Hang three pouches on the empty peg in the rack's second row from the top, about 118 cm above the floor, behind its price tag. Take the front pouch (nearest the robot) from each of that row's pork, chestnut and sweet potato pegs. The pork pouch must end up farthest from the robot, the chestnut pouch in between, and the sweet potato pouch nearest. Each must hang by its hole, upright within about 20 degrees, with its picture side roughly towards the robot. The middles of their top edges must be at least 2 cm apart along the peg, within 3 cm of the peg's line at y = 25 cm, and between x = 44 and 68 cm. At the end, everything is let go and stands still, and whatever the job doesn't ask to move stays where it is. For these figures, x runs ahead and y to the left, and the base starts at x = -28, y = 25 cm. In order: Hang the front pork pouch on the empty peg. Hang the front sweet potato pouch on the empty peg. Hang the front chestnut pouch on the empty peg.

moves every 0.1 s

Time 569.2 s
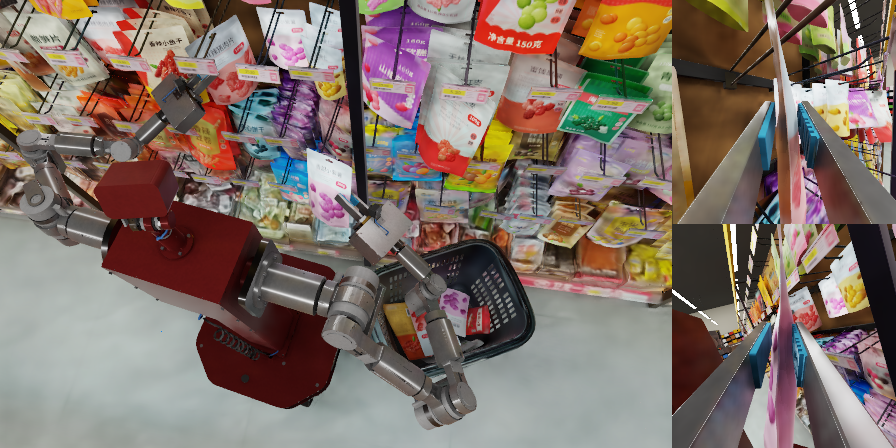C567 R483752376431473567556538574018e541768260 L401738464578466552556503417019e279751421 E519526

L501500503
L501501504500498500490e502510499
L501501504501498500490e503512499
L501501503501498499490
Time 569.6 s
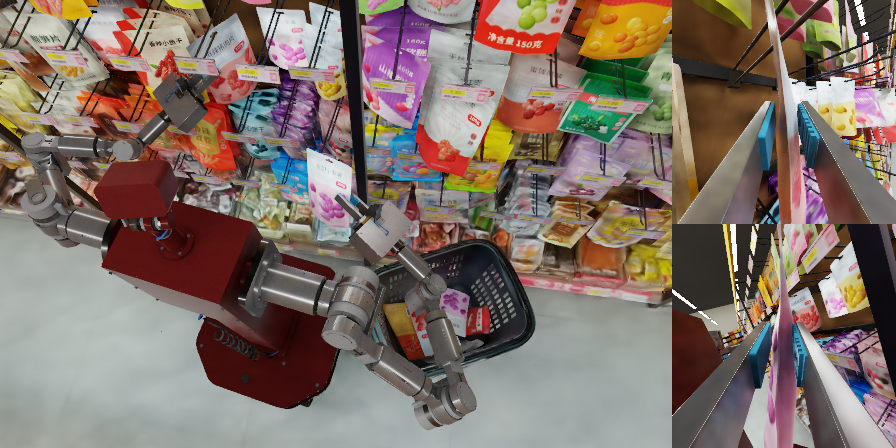C567 R483752376431473567556538574018e541768260 L401739466577466554559503419019e280754421 E519526

L502502503
L502500503500498500490
L501500503501497500490
L501500502e502508499
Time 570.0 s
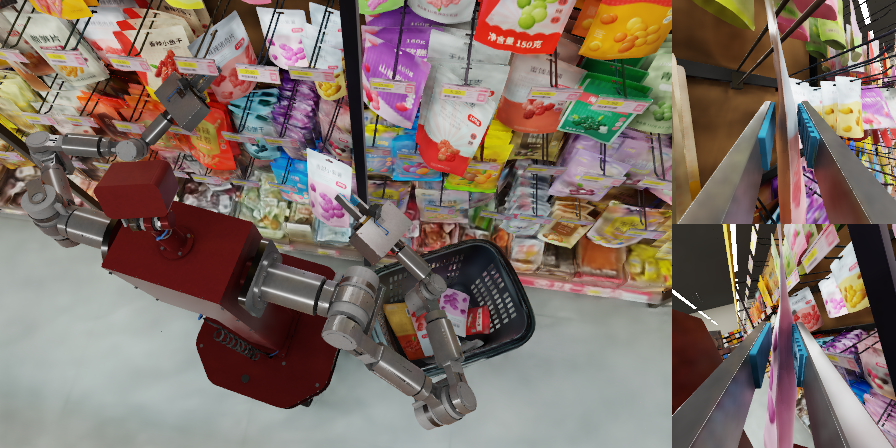C567 R483752376431473567556538574018e541768260 L402738467575464556561504421019e282754422 E519526

Le500507498
hold
hold
hold
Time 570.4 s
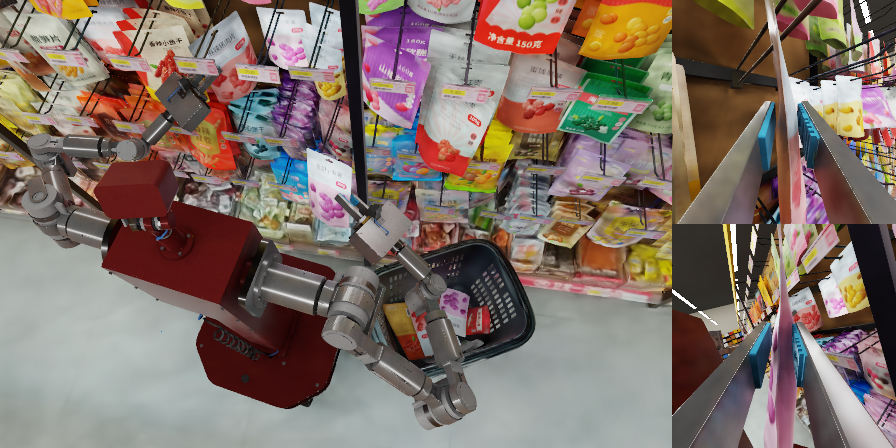C567 R483752376431473567556538574018e541768260 L402739467575465556561504421019e282756422 E519526

hold
hold
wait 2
L498500499500500500526
L497501498500500500526
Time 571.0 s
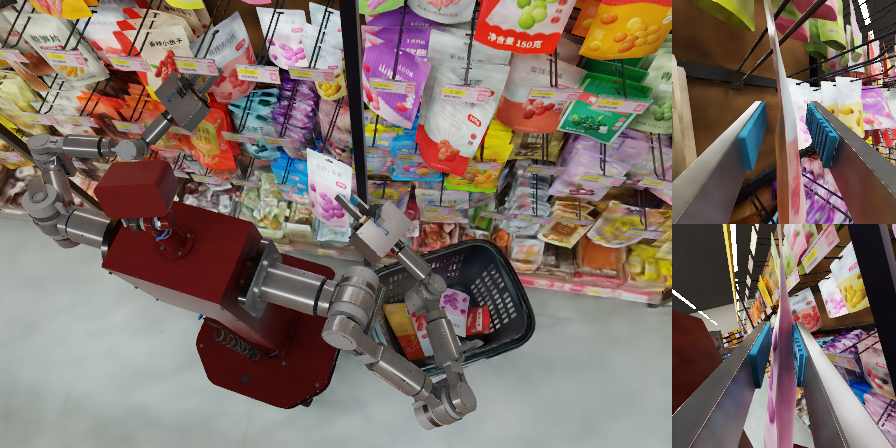C567 R483752376431473567556538574018e541768260 L402738467575464556561504421040e282756421 E519526

L494501496500500500509
L490500493
L488500492
L489501492e488508489
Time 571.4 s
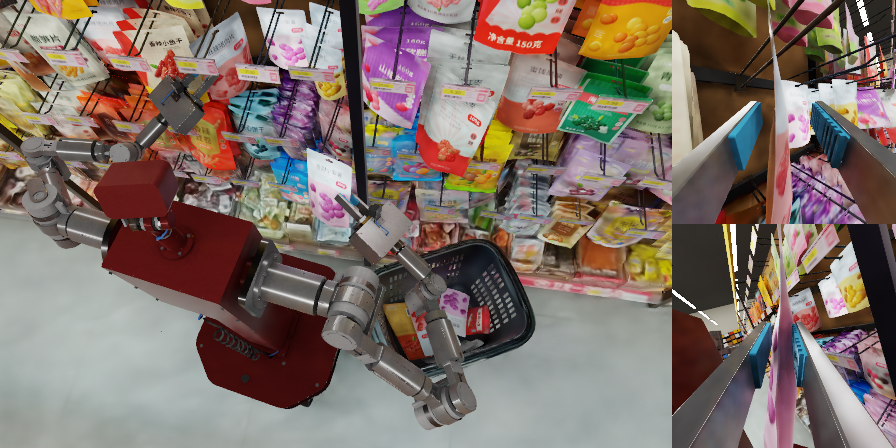C567 R483752376431473567556538574018e541768260 L398738464574464556561504421044e278756419 E519526

L491501494e490509490
L492501493
L492500490
L492500489
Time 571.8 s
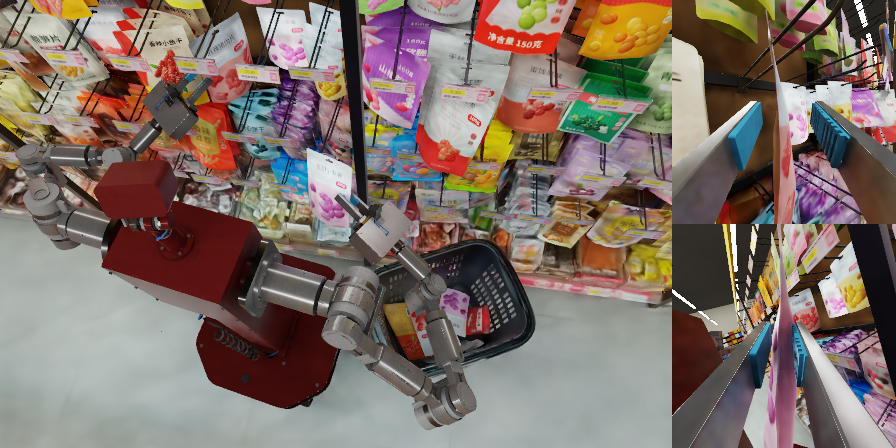C567 R483752376431473567556538574018e541768260 L394738460575464556561504421044e274759415 E519526

L491500490
L491500490e490518483
L495501494
L500501493
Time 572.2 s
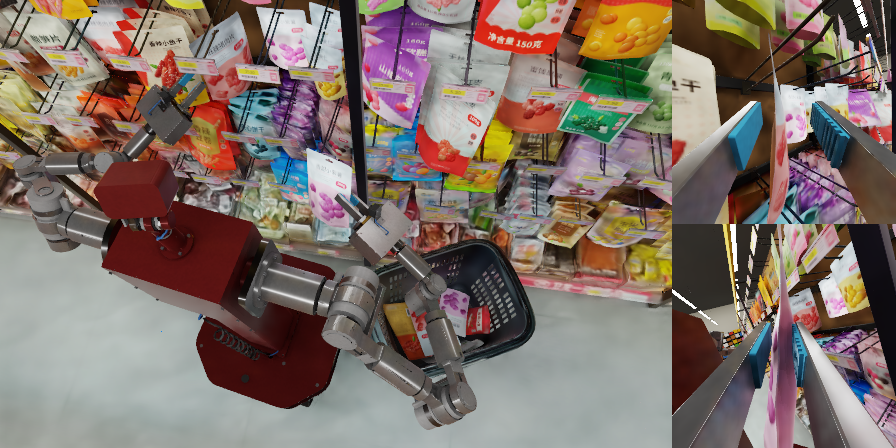C567 R483752376430473567556538574018e541768260 L391738457574464557562505422044e271764409 E519526

L502499488
L502500487
L502500487
L501500486
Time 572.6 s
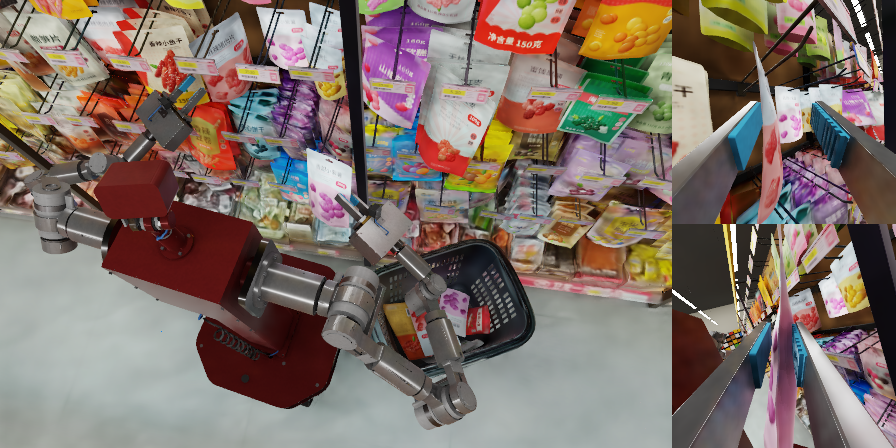C567 R483752376430473567556538574018e541768260 L392737451574464557562506422044e273775403 E519526

L501500486
L502500487
L502500490
L506500494
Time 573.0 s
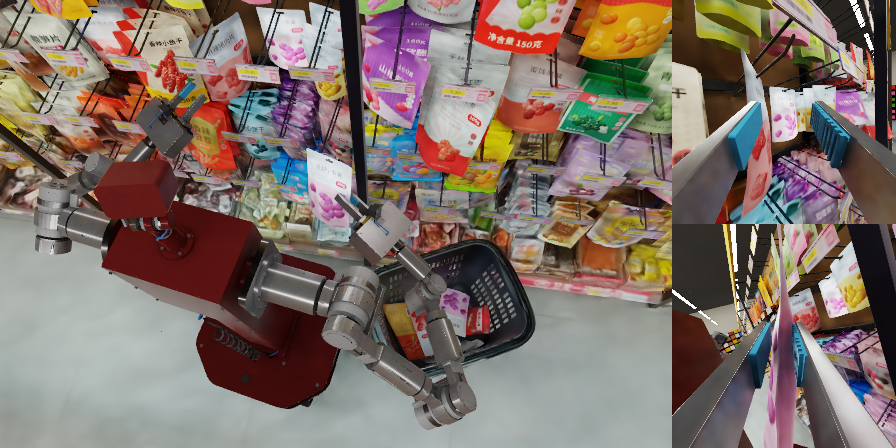C567 R483752376430473567556538574018e541768260 L393737446574464557562505422044e277786396 E519526

L512500497499501500500
L514499497499502500500
L513499497
L513500497499501500500
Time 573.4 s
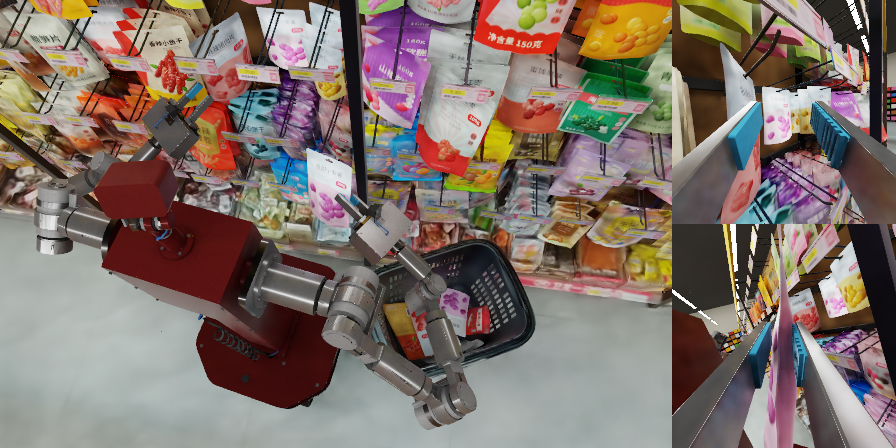C567 R483752376430473567556538574018e541768260 L399737445575465555560503420044e282787400 E519526

L514500497
L514499497499502500500e510496513
L511500497e506494512
L511499498
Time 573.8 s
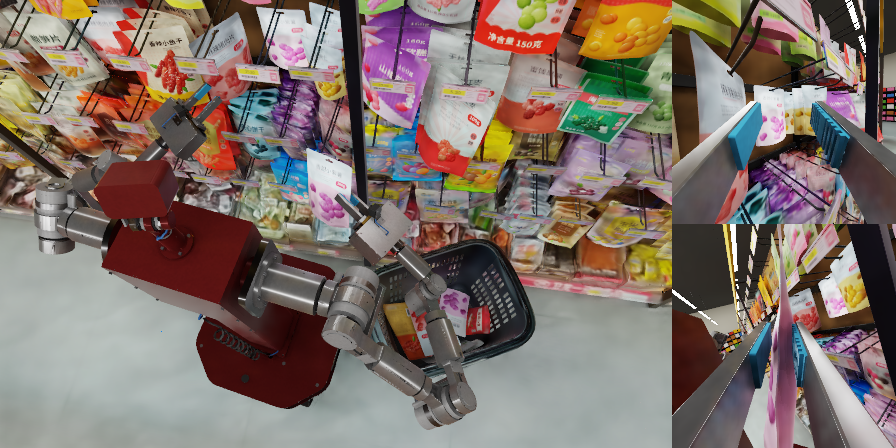C567 R483752376430473567556538574018e541768260 L404737444576465554559503419044e286786405 E519526

L513499498500501500500
L514499498499502500500
L513500498
L513500498500501501500
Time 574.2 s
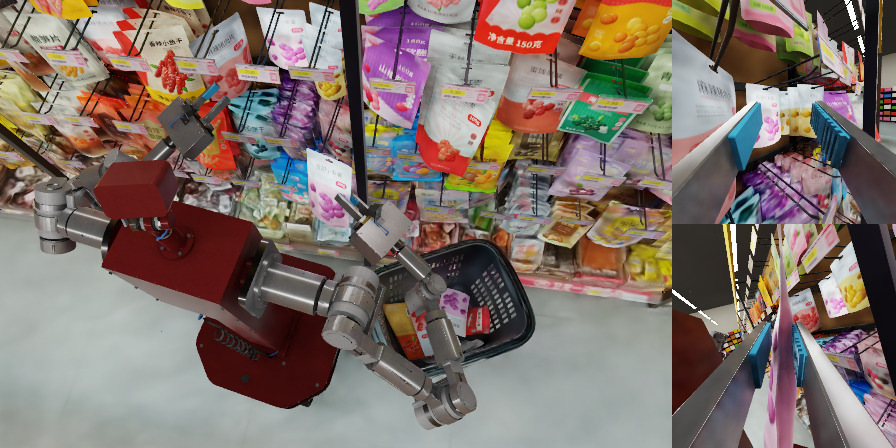C567 R483752376430473567556538574018e541768260 L410736443577466553557502418044e292786408 E519526

L514500498499502501500e511494512
L514499498
L512499498
L512500498500502500500
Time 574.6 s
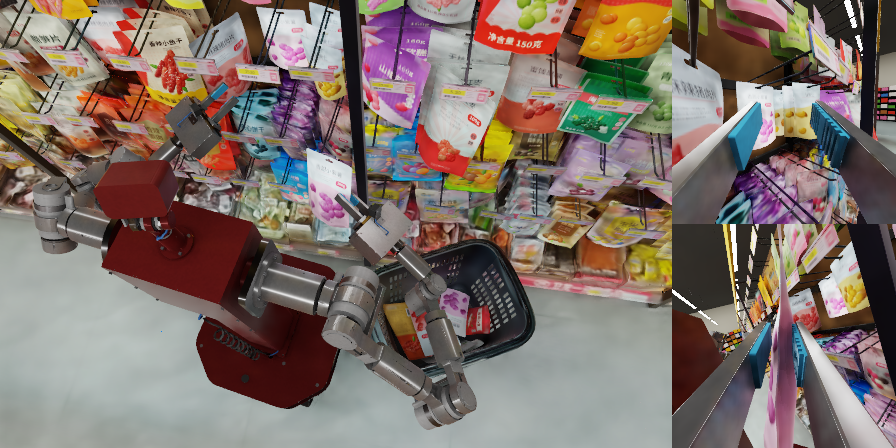C567 R483752376430473567556538574018e541768260 L415736443579467552556502417044e297785412 E519526

L513500498e510494509
L513499497499501500500e512493511
L514499498
L514499498499502500500
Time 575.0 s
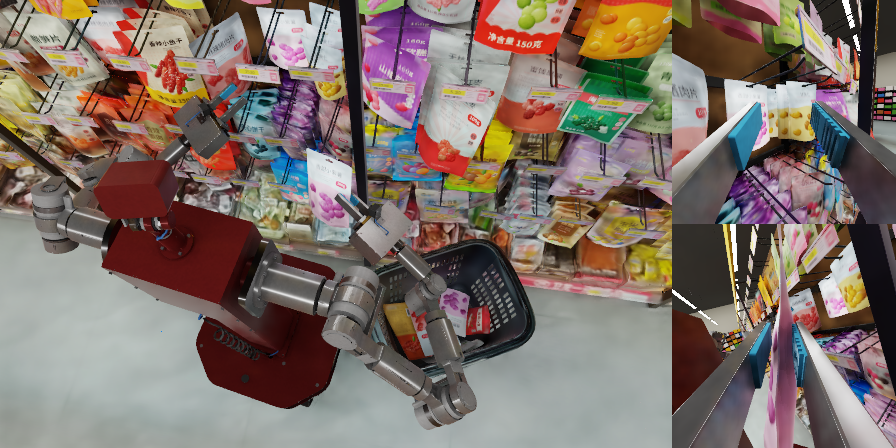C567 R483752376430473567556538574018e541768260 L421736442580468551554501416044e302783415 E519526

L514499497
L513499498
L512500498499501500500e509493508
L512500498e508490509
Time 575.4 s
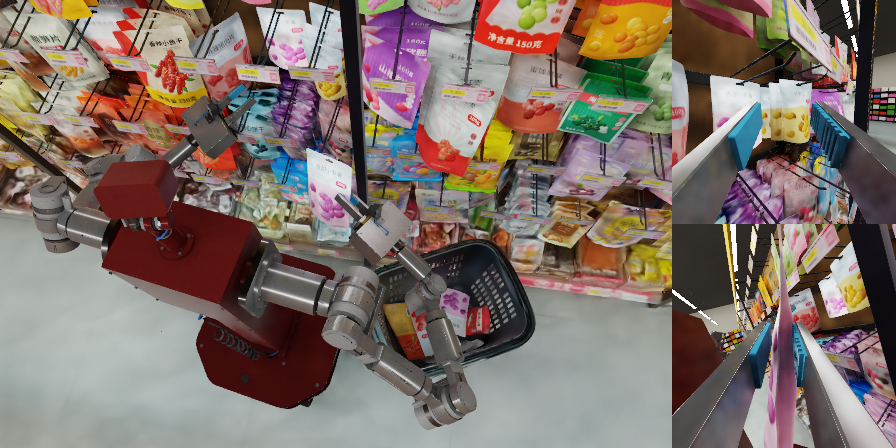C567 R483752376430473567556538574018e541768260 L427736441580468550553500415044e307782418 E519526

L513499498500501500500
L514500498
L513499499500502500500
L514499498
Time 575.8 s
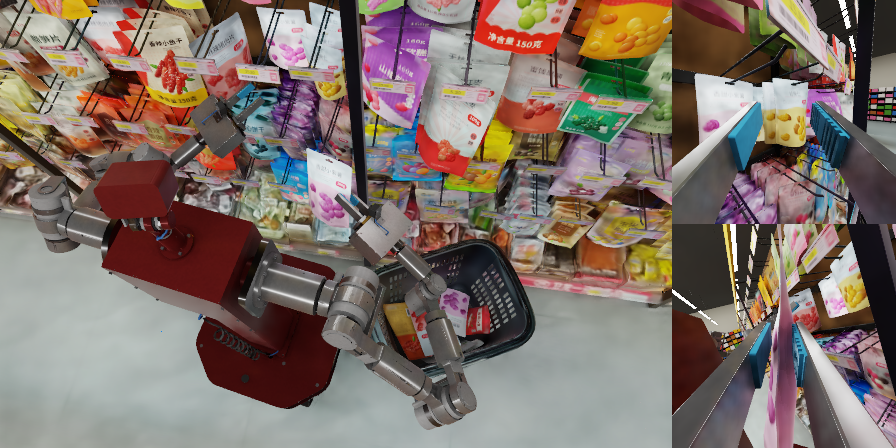C567 R483752376430473567556538574018e541768260 L433735441581468549551500414044e312780420 E519526

L514500498
L514500498499501501500e512490507
L511499498e509488508
L511499499
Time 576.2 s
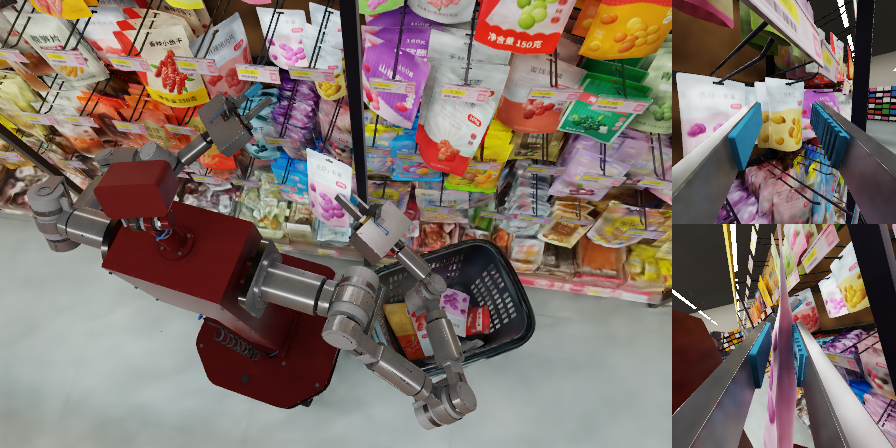C567 R483752376430473567556538574018e541768260 L438735440582469548550500414044e317777422 E519526

L513500499
L514500499
L514500499
L514499499e512492504
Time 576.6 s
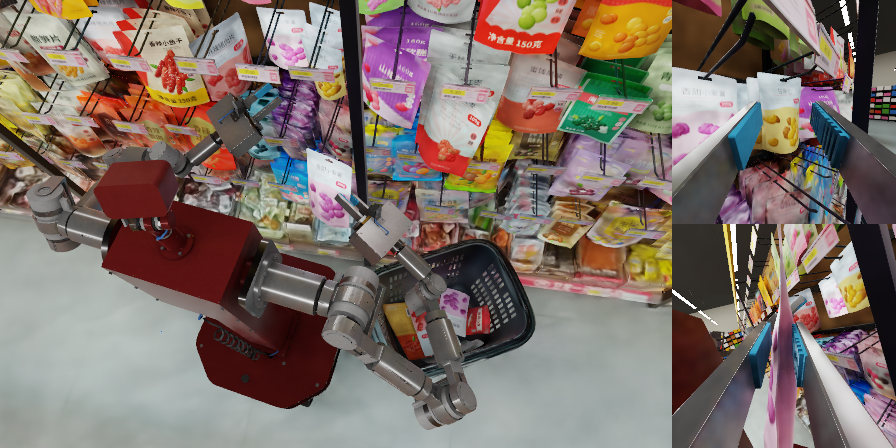C567 R483752376430473567556538574018e541768260 L444735440582469548550500414044e323777422 E519526

L514499500e512490505
L514499500
L511500499
L511500499
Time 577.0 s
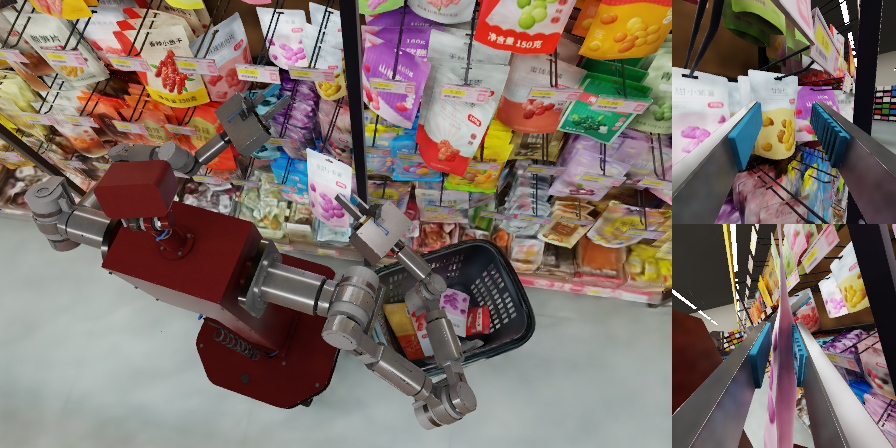C567 R483752376430473567556538574018e541768260 L450735440582469548550500414044e328774423 E519526

L513500499
L514499499
L514499499e512491502
L514500499e512490503
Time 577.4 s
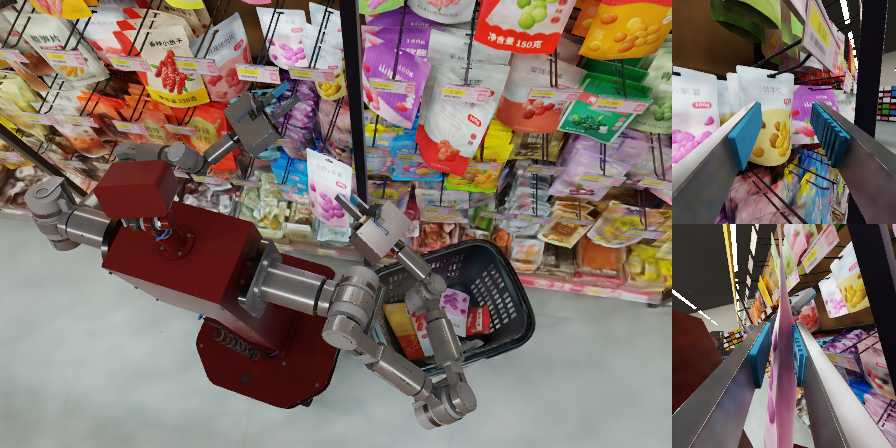C567 R483752376430473567556538574018e541768260 L456735440582469548550499414044e334772423 E519526

L514500499
L514499499
L511499499
L511500499
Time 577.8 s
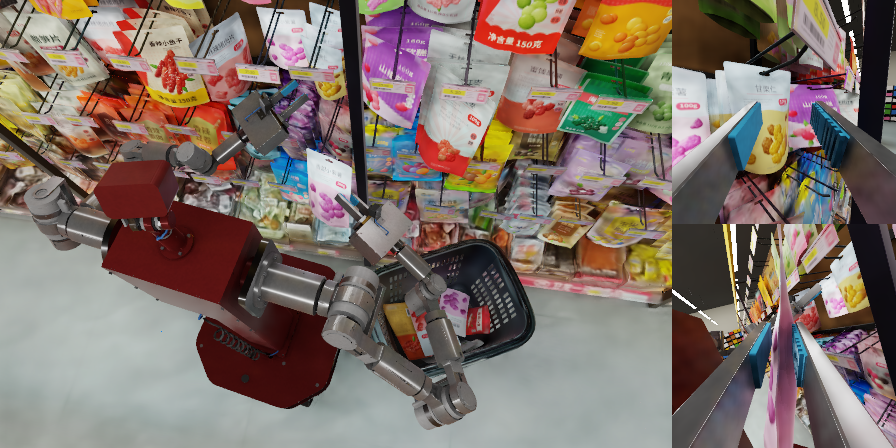C567 R483752376430473567556538574018e541768260 L461735440582469549551499414044e339770423 E519526

L513500500
L514499499
L514499499
L514500499
